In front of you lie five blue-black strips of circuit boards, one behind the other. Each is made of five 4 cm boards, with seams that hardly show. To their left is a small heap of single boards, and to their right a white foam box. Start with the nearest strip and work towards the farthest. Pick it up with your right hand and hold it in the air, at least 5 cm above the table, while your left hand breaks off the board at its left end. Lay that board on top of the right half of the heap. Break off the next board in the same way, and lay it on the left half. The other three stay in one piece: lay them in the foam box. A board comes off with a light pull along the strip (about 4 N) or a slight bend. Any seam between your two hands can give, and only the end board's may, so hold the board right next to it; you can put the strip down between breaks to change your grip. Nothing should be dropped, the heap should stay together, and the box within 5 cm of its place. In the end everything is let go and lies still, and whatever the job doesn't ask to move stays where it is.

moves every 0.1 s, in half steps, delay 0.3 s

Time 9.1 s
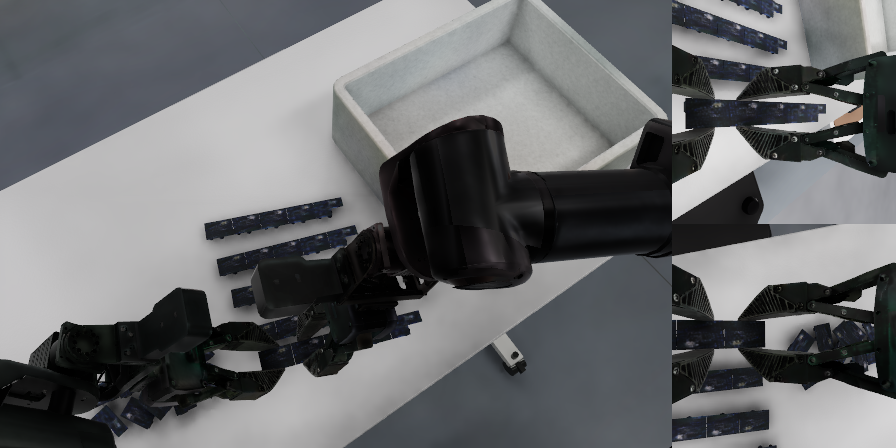C563 R492689303459591489475500597026e592622312 L486690301570569520527500404026e441633202

R502548501 L426504499500496500490
R512544503e507492505 L440504503
R511546500e505492504 L447502512
R502550510 L441504521500496500490
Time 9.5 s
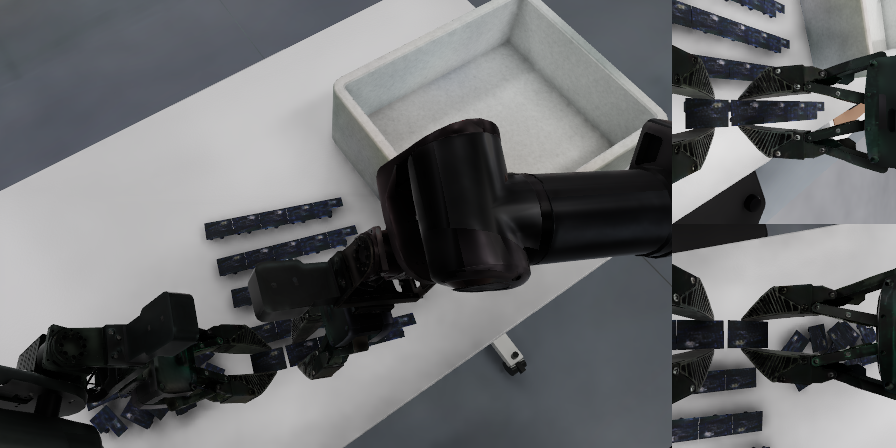C563 R491692302458590489474499597026e592622312 L479690300571568520527500404026e440632203

R509558504 L432506528500494500490
R509548499 L438518528
R507538499 L440532529500494500490
R504528500 L452534521
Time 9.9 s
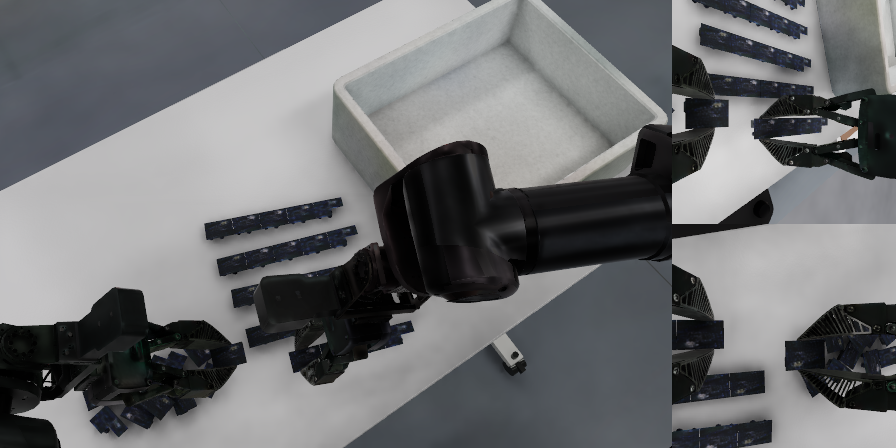C563 R491701303458590489474500597026e593623312 L468692303570568521529500404026e439630207

R504516500501502498514 L475538509
R502508501501502498510 L490542504
R502504501500500500508 L496540500
L497528501
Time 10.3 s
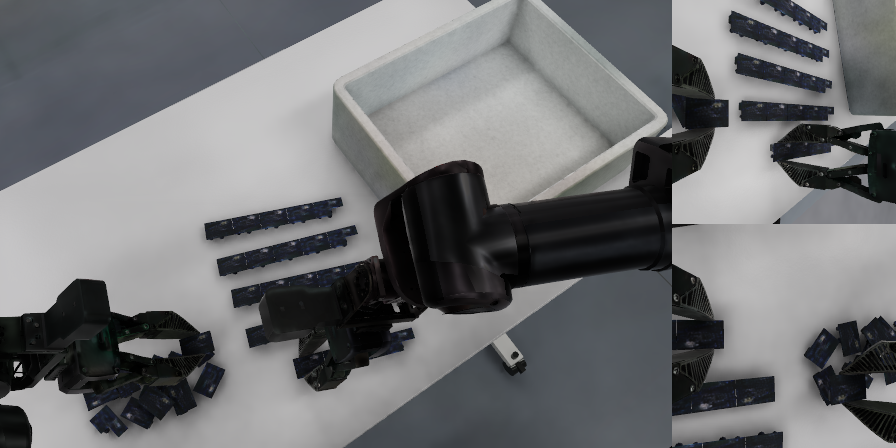C563 R492706302459591489474500597026e593624311 L459698307569568523531501405026e441629215

R525504508 L497514501498500499514
R546504515 L500506500498500499506
R557504515501498498500 L500500500500500500505
R557504515
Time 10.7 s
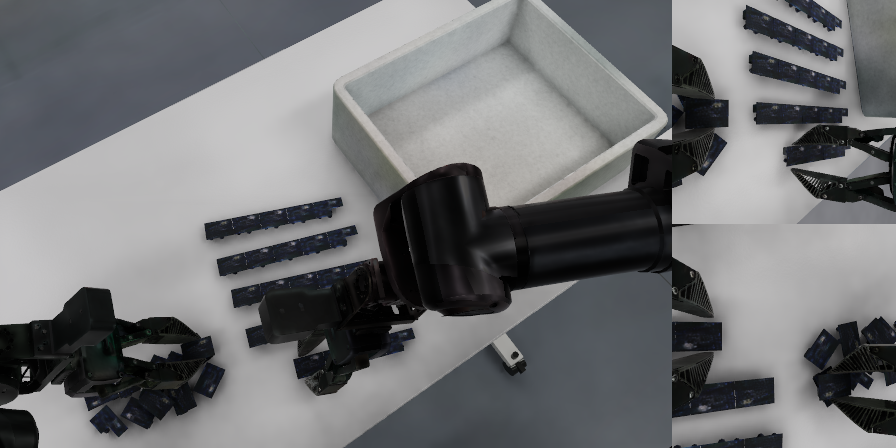C563 R493706303459590489474500597034e595623311 L458704307569568523531500405027e443629219

R534502508500498500466 L498486499
R514504502500498500466 L496474498
R502502496500498500474 L498454499
R503502499498500499475 L500442500
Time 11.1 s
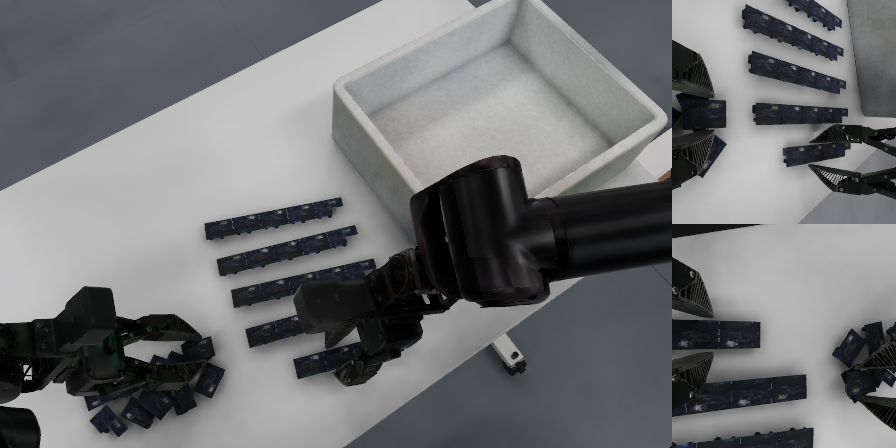C563 R502707306459591489473500596026e602620312 L458704307569568522531500405032e443629219

R503482499498500499475 L499436502
R502462501 L501436503
R498446506 L500452500
R496448505 L500468500
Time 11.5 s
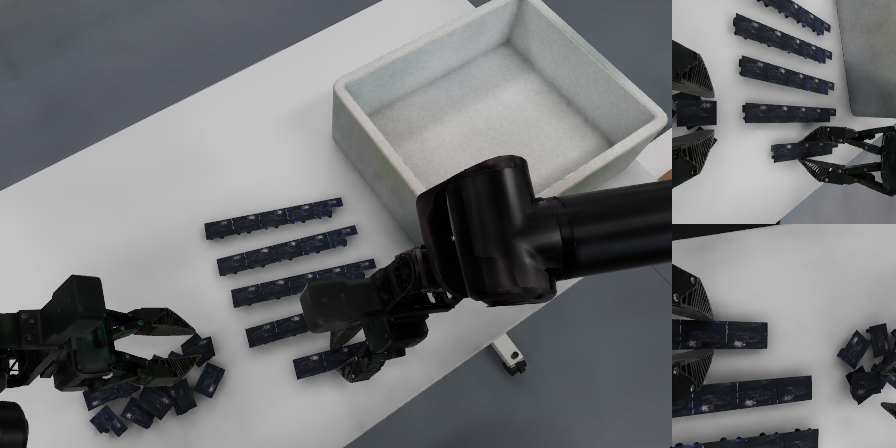C563 R503706305460591488473501596026e603619312 L458694307569568522531500405032e440628214

R496456505 L501480498
R498464504 L500484500
R498476504 L498488499
R498480504 L498494499
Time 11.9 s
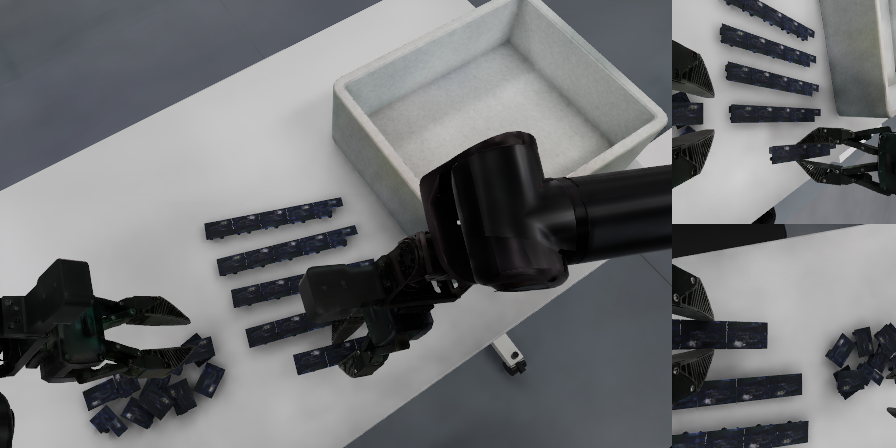C563 R503697305460591488473501596026e603617314 L459687308569568523531500405032e438627212

R498482504 L498496499
R498482504 L498496499
R498482504 L498496499
R499482502
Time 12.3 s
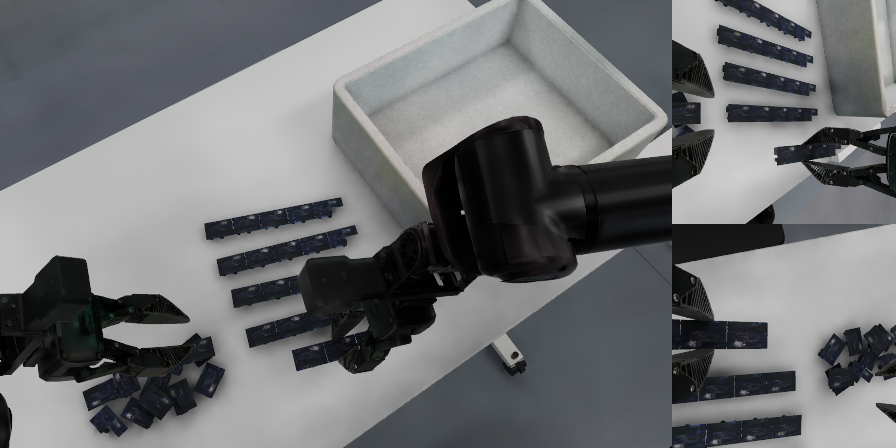C563 R502693305460591488473501596026e603616314 L459686307569568522531500405032e437627211

R498482504
R499488502e498484510
R498494504e498484510
R500500506
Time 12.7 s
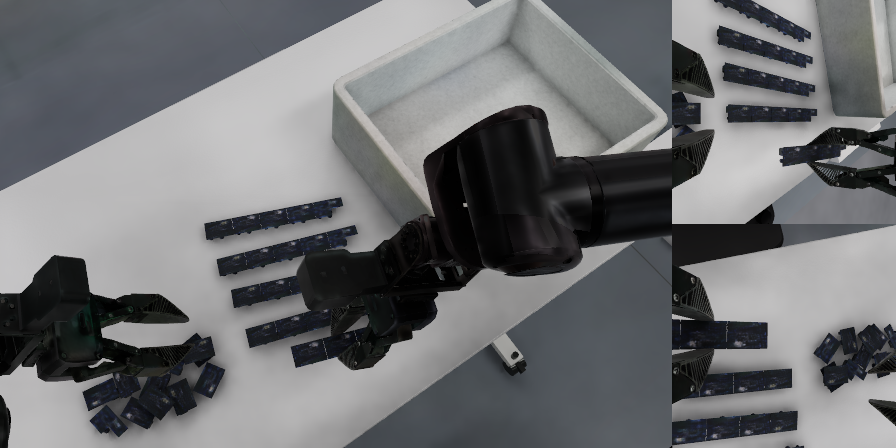C563 R503690305460591488473501596026e603615315 L458685307569568523531500405032e437627211

R500500504
R501500503
hold
L522502494
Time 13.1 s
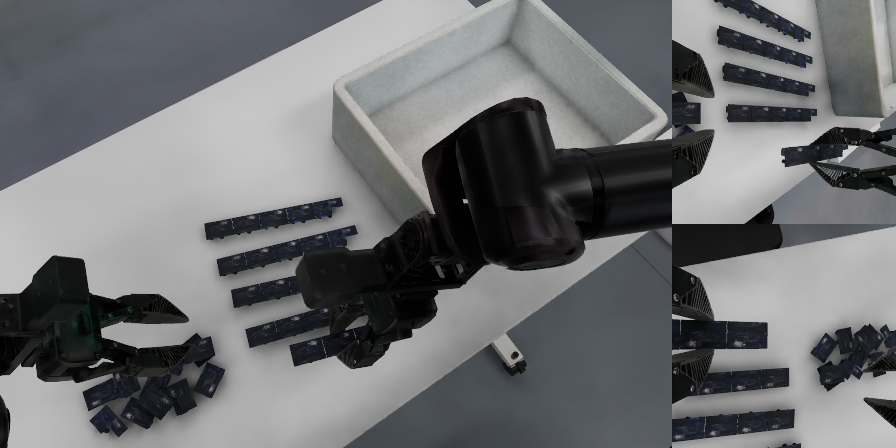C563 R502689305459591488473501596026e603613316 L458685307569568523531500405032e437627210

L544504488
L564506481500504500506
L572508478500506500506
L568508479500506500505
L569508481500506500506
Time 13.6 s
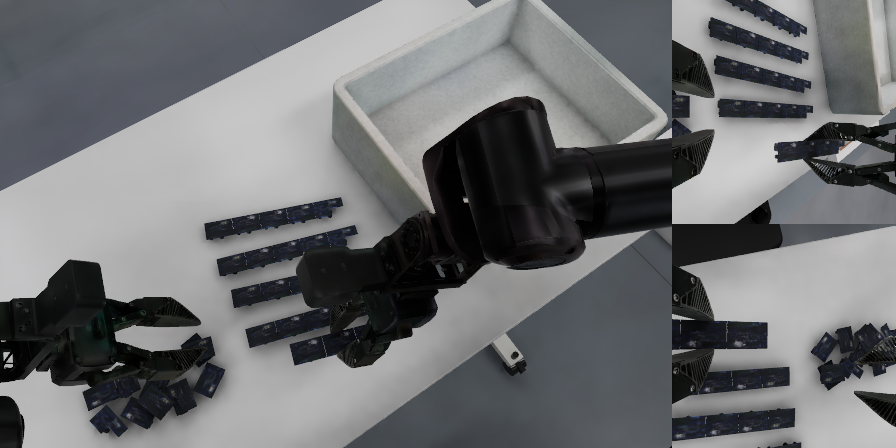C563 R502689305459591488473500596026e603613316 L465685306570568523531500405033e438629208

L572510485500504500505
Re499486508 L572510485
Re499486508 L574512494500504500500
L576514506
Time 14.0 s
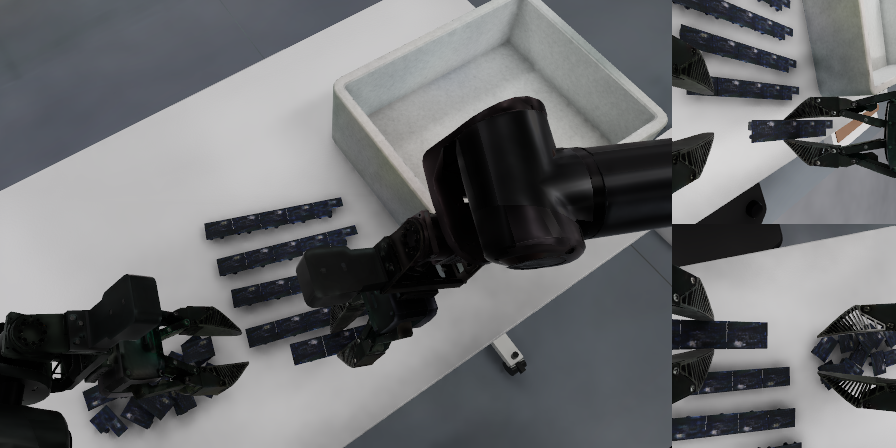C563 R502689305459591488473500596026e603613316 L478687302570568521528500404040e440632204

L560510508
L543510505
L536510508
L528506505500502500460
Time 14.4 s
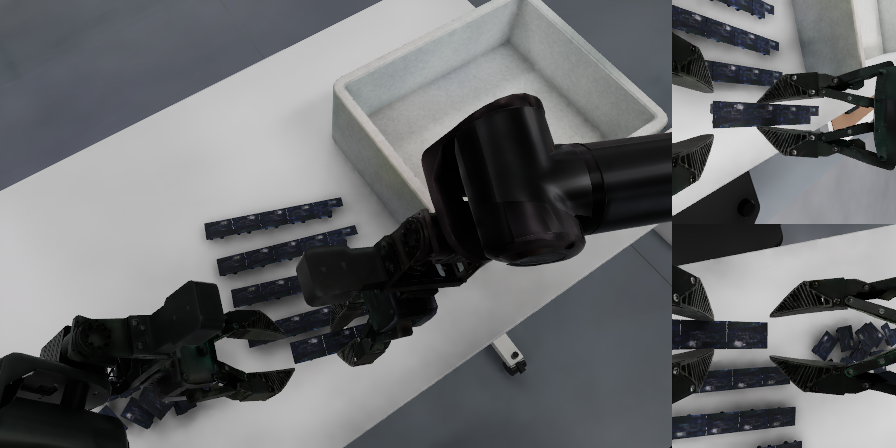C563 R502689306459591488473500596026e603612317 L491689302571568520527500404041e443634204

L514502502500502500460
L504502502500500500467
Re500490506 L504502502500500500474
Re500490506 L504500502500500500474
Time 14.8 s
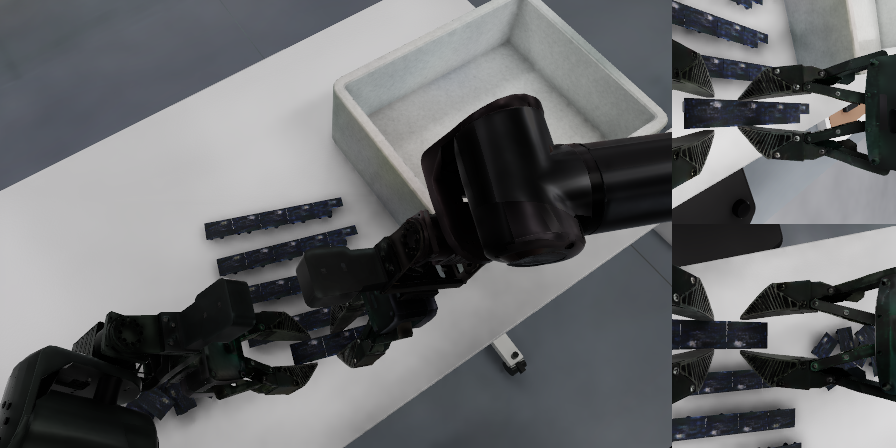C563 R502689305459591488473500596026e603611317 L495690303570568519527500404026e445636205

L504500502500500500474
L488500497
L473500493
R500478500502506501490 L446502488500498500490
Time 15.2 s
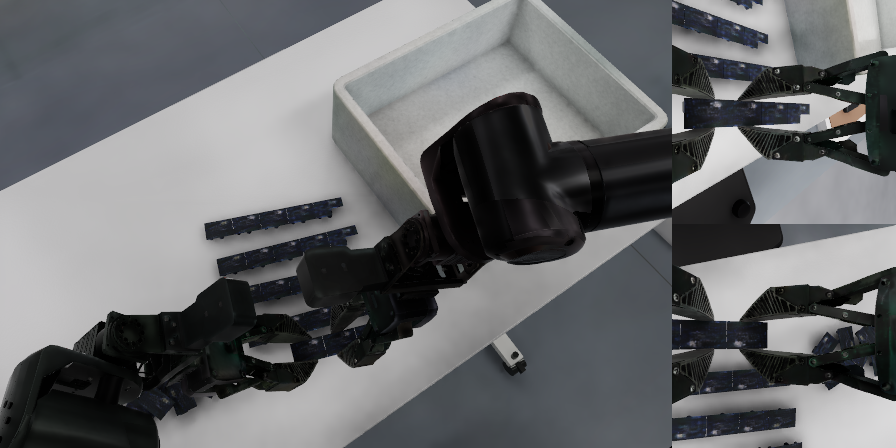C563 R503689305460591488473500596026e603610318 L495690303570568520527500404026e445636205

R502458501503512499490 L423504487499494502490
R494452498499510502490 L430502492499492502490
R494442500499512502490 L431502493500490500490
R498432504500518500490e489484511 L427502493500488500490
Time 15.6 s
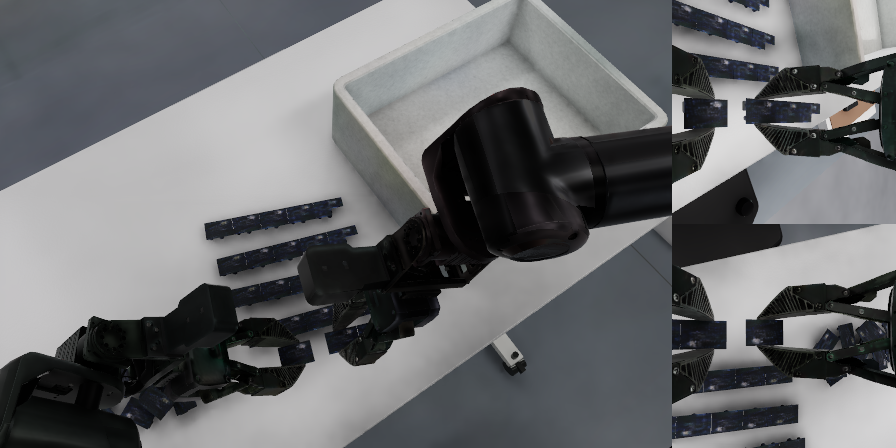C563 R503686306460591491477500597026e602610318 L488690301570568520527500404026e443634203

R493420506501520503490e489474517 L416506493499486502490
R496446516503514503490 L445502496500490500490
R507466529501516503490 L445504496500490500490
R520470539500522500490 L432504495500488500490
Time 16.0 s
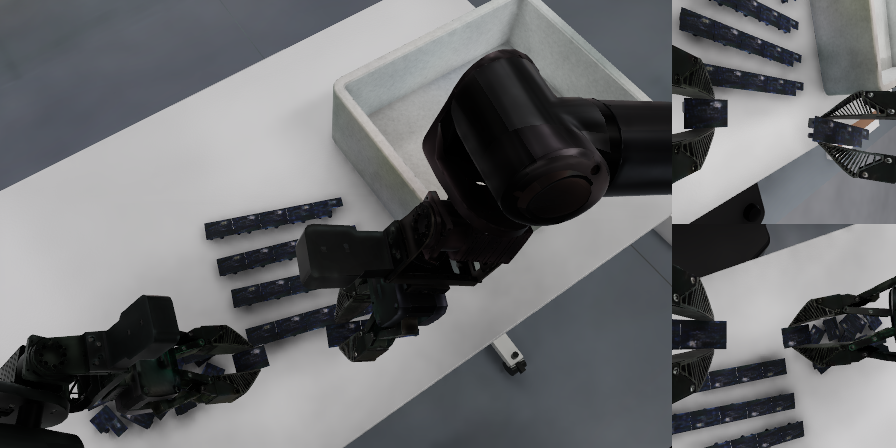C563 R503672306458591496489500599026e602609319 L473691300568568526535500406026e439632199

R525466554500526500490e534448512 L415504495500486500490
R515476537500516500490e528450512 L443502496500490500490
R526494548503516499490 L443502496497490501490
R534504553501518498490 L432500495500488500490
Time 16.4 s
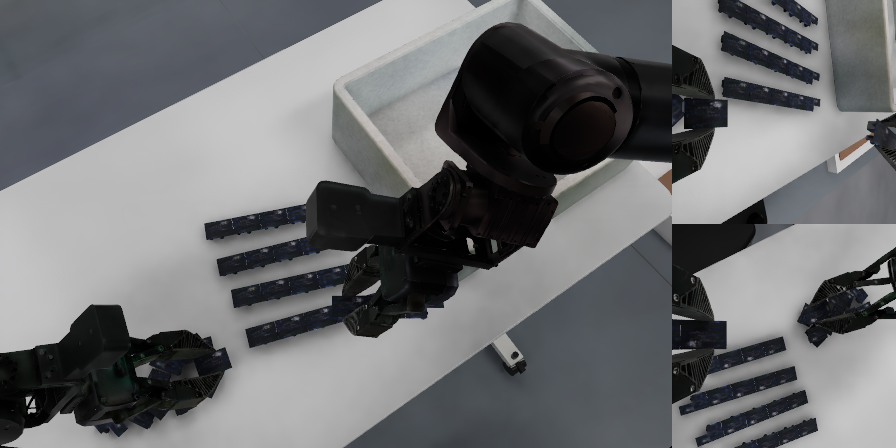C563 R505666311457590500502501600026e604605320 L463691300567568530540500409026e438631198

R541506567499522497490 L417502496500486500490
R526504546498516499490 L441502497500490500490
R526504548500518500490 L444506498500490500490
R531504554500520500490e531478494 L437514495500490500490
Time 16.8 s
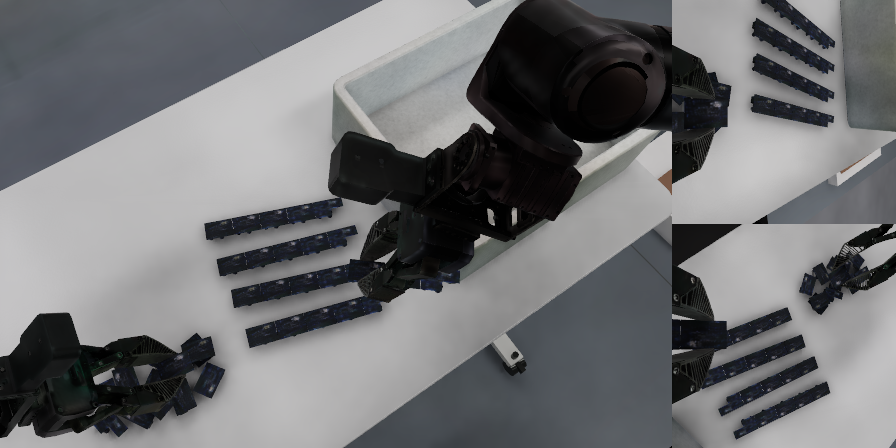C563 R512665323459591506515500599026e611598320 L450692299565568535547500412026e436629197

R539504566500522500490e534474491 L426518495499488502490
R528502547500516500490 L451512499500490500490
R526504546500516500490 L473518502
R531506554498520499490 L487530501
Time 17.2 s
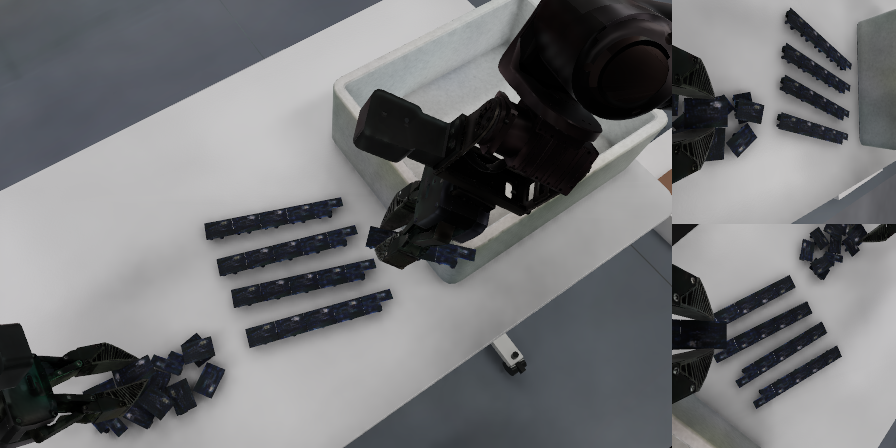C563 R517666333459591511527500596026e616596318 L439695298562568538552500415026e435628198

R539506566501524498490 L487538499
R526502546500516500490 L490528498
R527504544498514499490 L493516501
R532504557500520500490 L495514502
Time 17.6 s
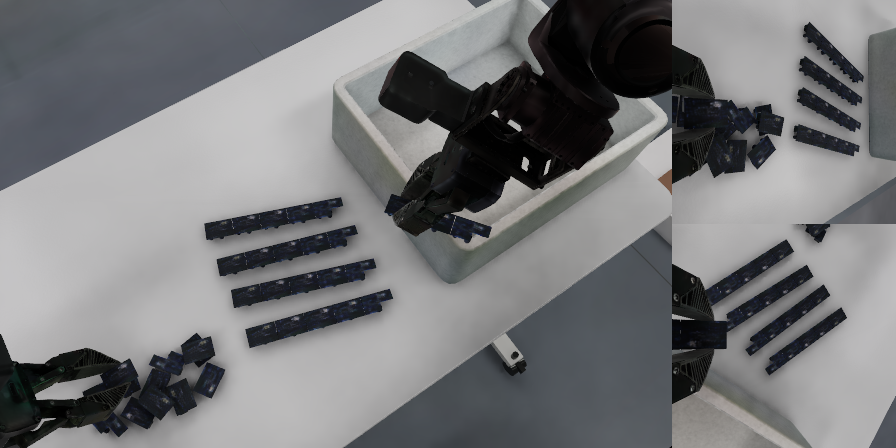C563 R523667344461591517539499592026e620594317 L436700298562568540554500416026e436628201

R539504568500524500490 L497516501
R527504544500516500490 L498512499
R525504543500516500490 L498504499500498500514
R531506554500520500490 L498500499500498500506
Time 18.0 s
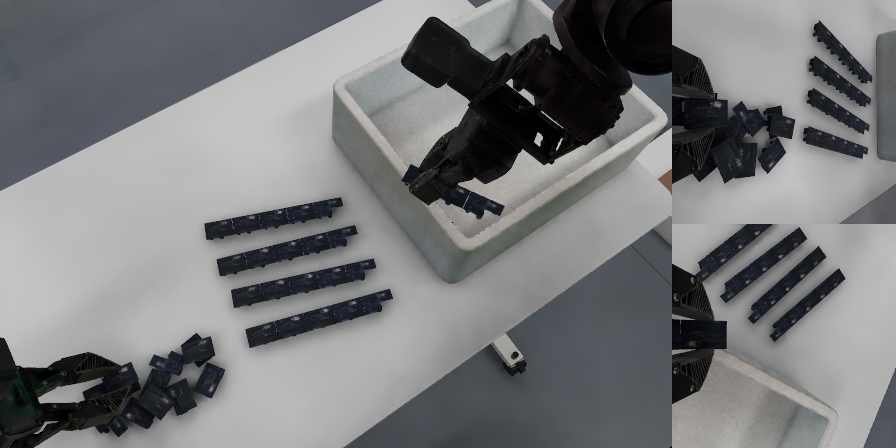C563 R529667354464591521550499587026e622593316 L435704298562568540554500416026e437629204

R539506568500524500490 L498500499500500500505
R526506546497516501490 L496500498
R522526535500512500490
R521546537500512500490
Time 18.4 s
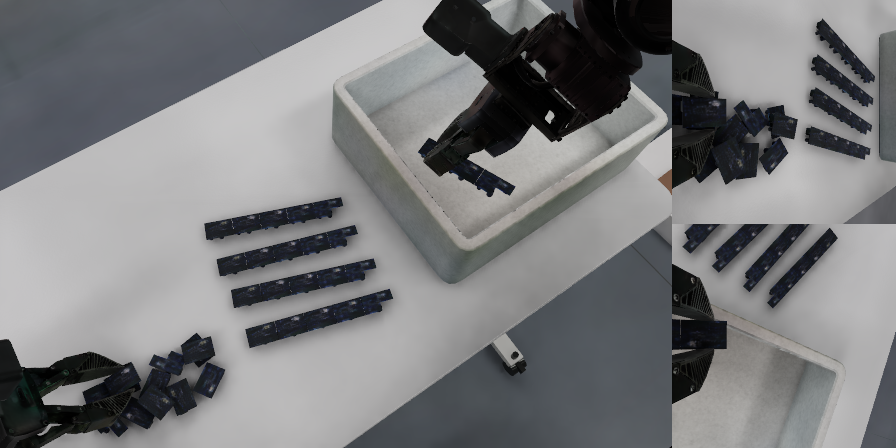C563 R535668364467591526560499580026e623592316 L435704298562568540554500416032e437629204

R526562537498514499490
R516540520498510499490
R506546502 L498488499
R498562499 L498474499
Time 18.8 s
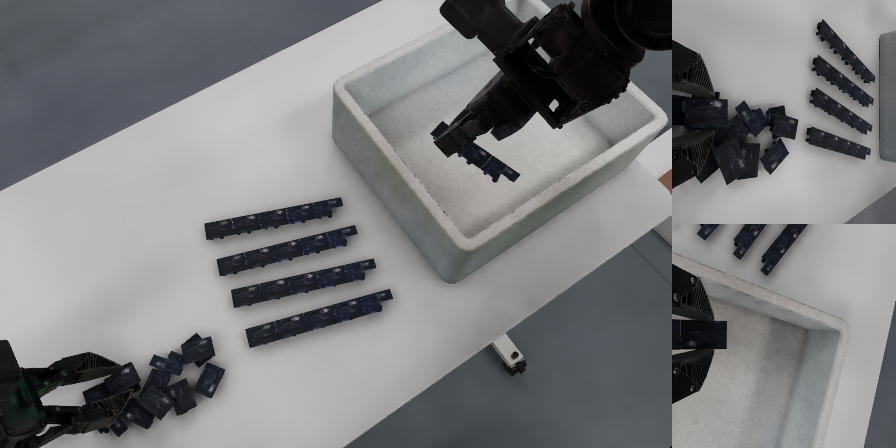C563 R539675373469590529567499574026e623594315 L435704298562568540554500416032e437629204

R502580494 L499466502
R501556492 L500476500
R500548494e492528494 L500468500
R498548499e492530494 L500458500
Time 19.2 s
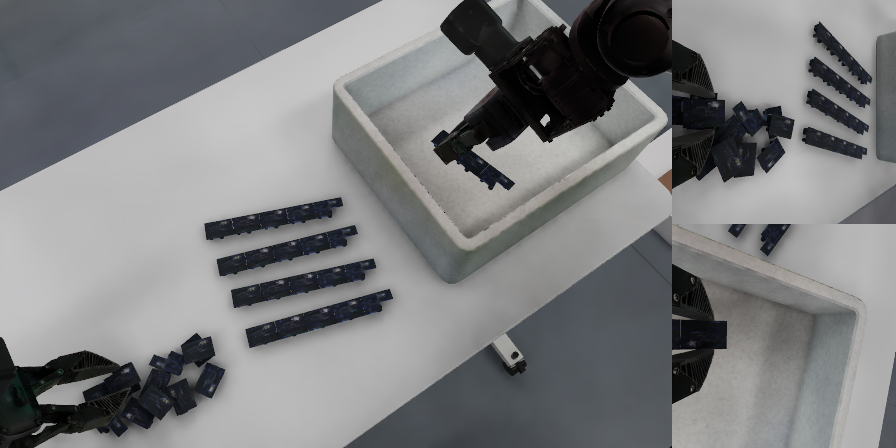C563 R540686374469590530568499573026e622598315 L435700298561568540555500416032e436628202

R499548493 L499454502
R500538496 L502464501
R501526498 L500478500
R499520497 L500482500
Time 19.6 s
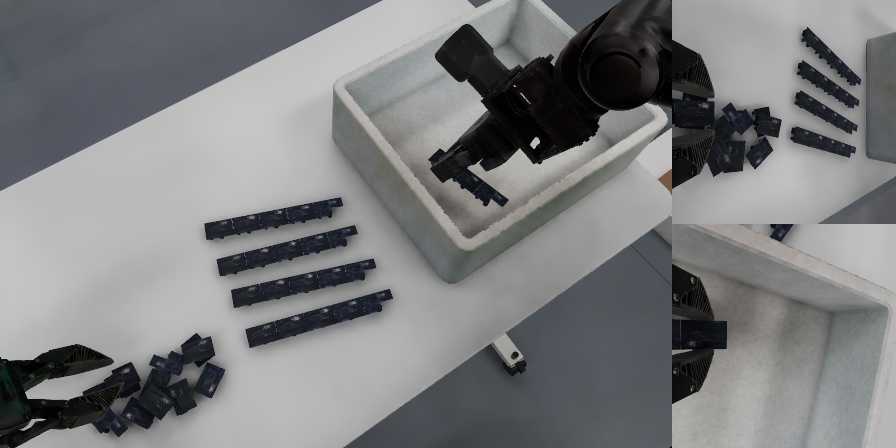C563 R540695374469591529568499573026e620602314 L435693298562568540555500416032e434627199

R499516497 L500482500
R499516497 L500480500
R499514497 L500484500
R499512497 L500484500
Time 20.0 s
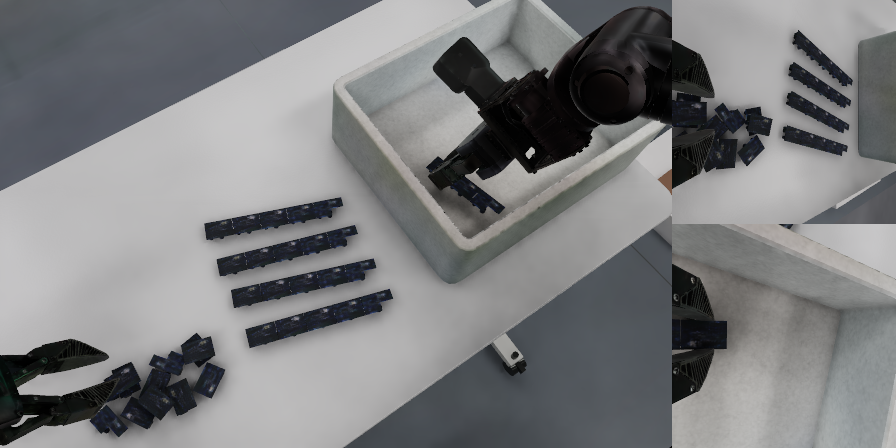C563 R540699374469591529568500573026e619604314 L435689298562568540554500416032e433626197

R499514497 L500484500
R499512497 L500486500
R499506497500500500514 L498494499
R499504497500500500513
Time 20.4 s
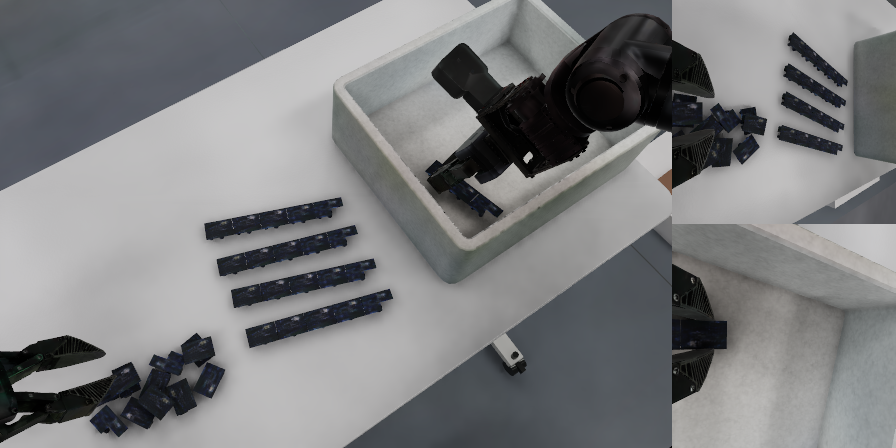C563 R540701374469591529568499573026e619605314 L435686298562568540554500416032e432625196

R501502498500500500511
R501502498500500500505
hold
hold
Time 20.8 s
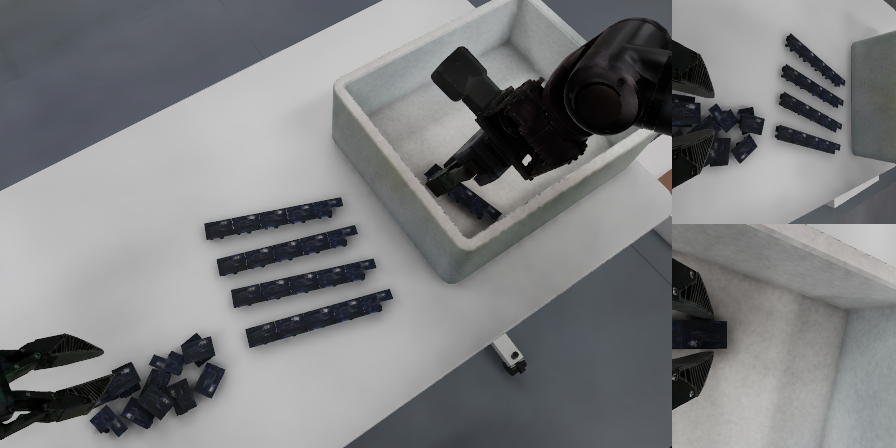C563 R540702374469591529568500573036e619605314 L435685298562568540554500416032e432625196

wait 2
R500486500 L506500502
R500472500 L514500504500502500500
R497446503 L519500506
R496428505 L525504508500506500500
R495444507 L521504507
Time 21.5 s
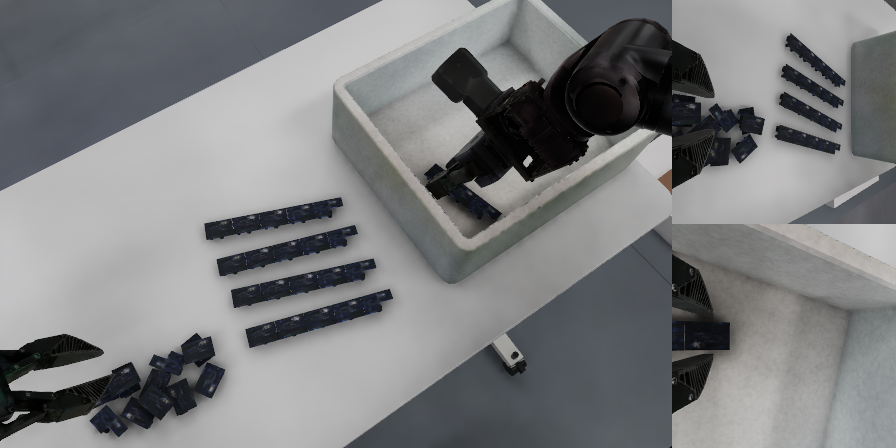C563 R540700373470591529568500573037e619604314 L435685298562568540554500416032e432625196

R496444505 L521504507
R497436497500498500500 L519504506499504502500
R492420503 L526504506499506502500
R482426490501492503500 L530502511500506500500
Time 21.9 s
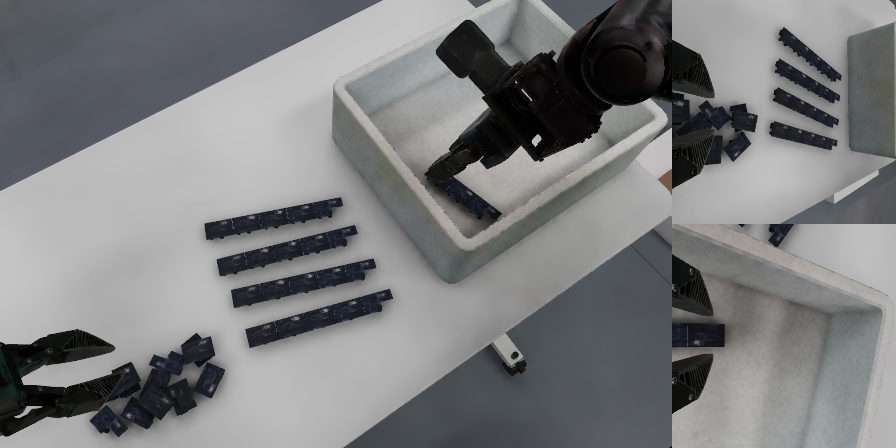C563 R540690372470591528568500573037e621600315 L438685299562568539553500415032e433625197

R471432477499484502500 L532502511500508500500
R468438473500482500500 L530502511500508500500
R456456466502480501500 L530502511500506500500
R446476453501474503500 L532504511500506500500
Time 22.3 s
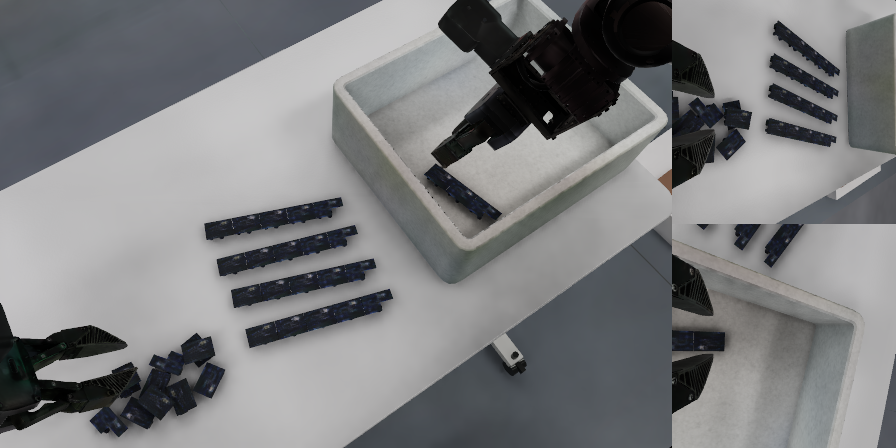C563 R537674369468591526563500578037e621596316 L444686301564568536549500413032e434626198

R449488450499474502500 L532504511500508500500
R451496451500476500500 L532502511500508500505
R447500450500474500500 L530502511500506500505
R451502451500474500500 L529504508500506500500
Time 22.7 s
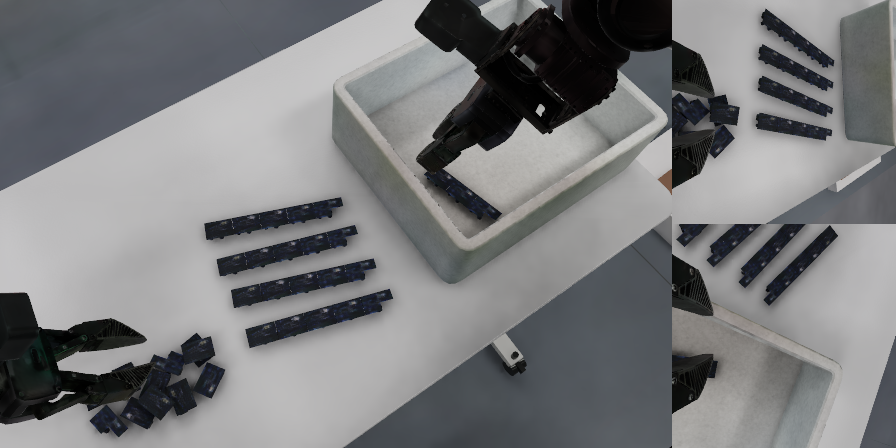C563 R529670362464591521551500586037e619595317 L448686302565568533545500411032e435627200

R451504451500474500500 L530502511500506500500
R449510446500474500500 L532502511500508500500
R452512449499476502500 L532502511500508500500
R454518450499476502500 L530504511500506500500
